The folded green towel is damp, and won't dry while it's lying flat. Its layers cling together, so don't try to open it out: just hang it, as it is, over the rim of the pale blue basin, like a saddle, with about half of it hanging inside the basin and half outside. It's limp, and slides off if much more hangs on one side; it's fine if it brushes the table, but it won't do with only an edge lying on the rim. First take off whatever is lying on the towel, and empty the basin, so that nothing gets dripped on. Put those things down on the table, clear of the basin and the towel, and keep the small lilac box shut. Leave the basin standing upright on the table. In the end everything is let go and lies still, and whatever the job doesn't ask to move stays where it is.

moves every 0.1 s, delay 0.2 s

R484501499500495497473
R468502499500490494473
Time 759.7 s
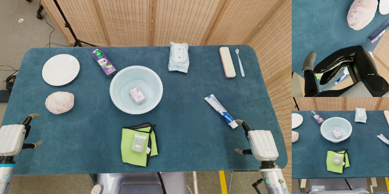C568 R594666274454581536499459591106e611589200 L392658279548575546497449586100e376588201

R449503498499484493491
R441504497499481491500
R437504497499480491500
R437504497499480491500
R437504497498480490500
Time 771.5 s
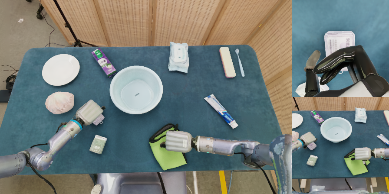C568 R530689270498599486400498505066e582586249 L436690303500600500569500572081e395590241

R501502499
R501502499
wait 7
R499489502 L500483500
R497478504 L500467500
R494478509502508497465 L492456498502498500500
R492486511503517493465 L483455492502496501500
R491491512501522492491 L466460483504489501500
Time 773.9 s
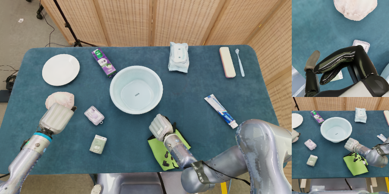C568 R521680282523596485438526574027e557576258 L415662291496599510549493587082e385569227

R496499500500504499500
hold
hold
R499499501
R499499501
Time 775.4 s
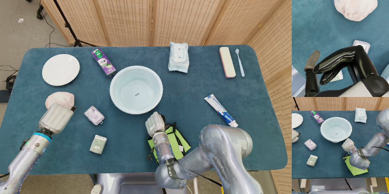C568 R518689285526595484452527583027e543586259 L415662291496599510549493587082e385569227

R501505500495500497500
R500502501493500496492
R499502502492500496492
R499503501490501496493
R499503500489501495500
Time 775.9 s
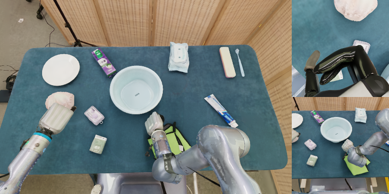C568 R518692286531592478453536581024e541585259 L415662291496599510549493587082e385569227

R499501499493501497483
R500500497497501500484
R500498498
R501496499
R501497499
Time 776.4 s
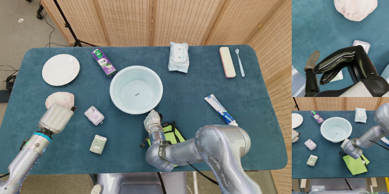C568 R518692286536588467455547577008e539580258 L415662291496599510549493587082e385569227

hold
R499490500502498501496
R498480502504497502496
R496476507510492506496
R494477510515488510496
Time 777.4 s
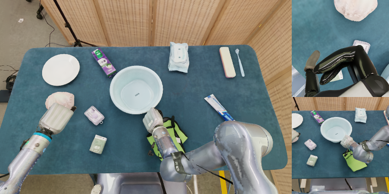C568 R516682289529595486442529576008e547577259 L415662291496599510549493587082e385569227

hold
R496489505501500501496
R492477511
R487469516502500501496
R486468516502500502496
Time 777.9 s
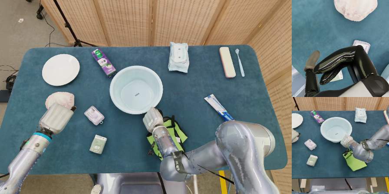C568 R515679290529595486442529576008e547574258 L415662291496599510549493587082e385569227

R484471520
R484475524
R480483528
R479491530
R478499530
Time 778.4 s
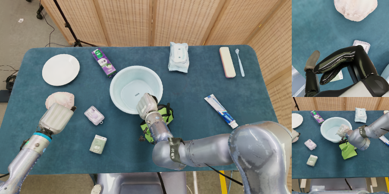C568 R508665301528595488442527577008e545563256 L415662291496599510549493587082e385569227

R479505529498500500496
R480512527496500498496
R480517526494500497496
R484524517493500496496
R487526511492501497496
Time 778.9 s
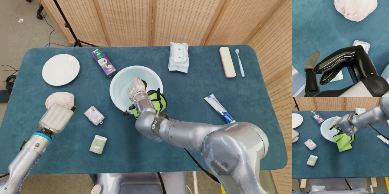C568 R498665317531594486442530576008e535566255 L415662291496599510549493587082e385569227

R492529505492502497496
R492529501493504500496
R496530497496503500496
R498528497498502501496
R500516499
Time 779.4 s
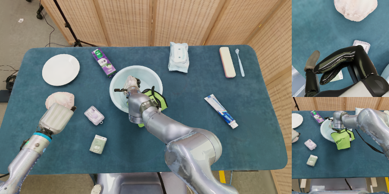C568 R493677323538590477445542572009e523580254 L415662291496599510549493587082e385569227

R500506499
hold
hold
hold
R500501500500500501538
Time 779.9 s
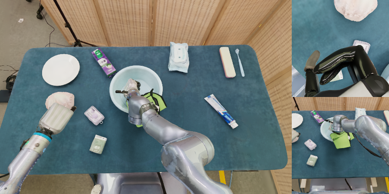C568 R493683323538590476445542572009e522586254 L415662291496599510549493587082e385569227

R500501500500500501538
R502501500500500499522
R502500501500500499506
hold
hold
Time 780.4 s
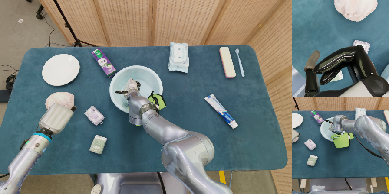C568 R493683323538590476445542572034e523586254 L415662291496599510549493587082e385569227

hold
R496497506
R492494512
R491484511
R492476507498502502500
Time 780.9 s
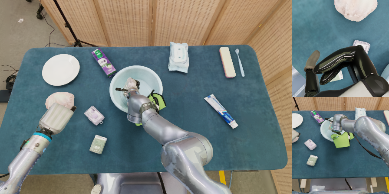C568 R493682324539589477444543571034e522587254 L415662291496599510549493587082e385569227

R495462505
R497453501
R512452501502501500500
R524454502503502501500
R545470508506504501500
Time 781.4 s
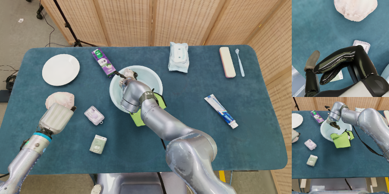C568 R490666327536590475445542572034e525580254 L415662291496599510549493587082e385569227

R557485511508506502500
R565493511508505501500
R563491512508505501500e544485499
R563492512508505500537e549494499
R561493511508506502537
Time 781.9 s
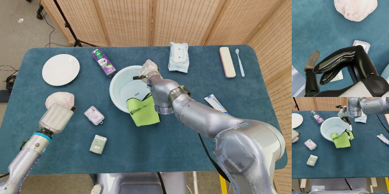C568 R514656330527594480451531582034e542562255 L415662291496599510549493587082e385569227

R561493510508506502519
R562493510508506502506
R552494508507505502500
R543495507505505502500
R522497504503502501500
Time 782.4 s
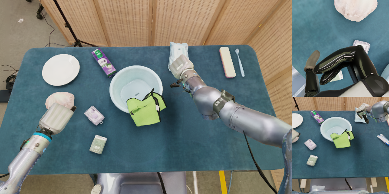C568 R544653335520597490460517590067e566562253 L415662291496599510549493587082e385569227

R508498502
hold
hold
hold
hold
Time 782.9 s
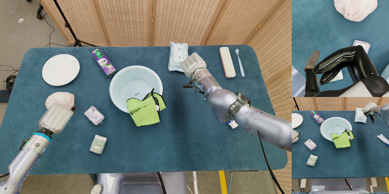C568 R552652336518598493462514592067e574564250 L415662291496599510549493587082e385569227

hold
hold
hold
hold
hold
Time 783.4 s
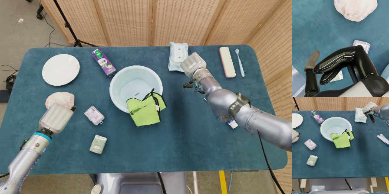C568 R552652336519598493462513592067e574564250 L415662291496599510549493587082e385569227

hold
hold
hold
hold
hold
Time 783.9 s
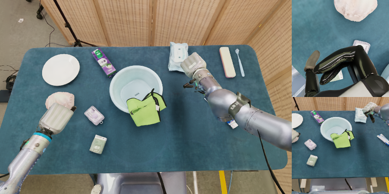C568 R552652336519598493462513592067e574564250 L415662291496599510549493587082e385569227

done
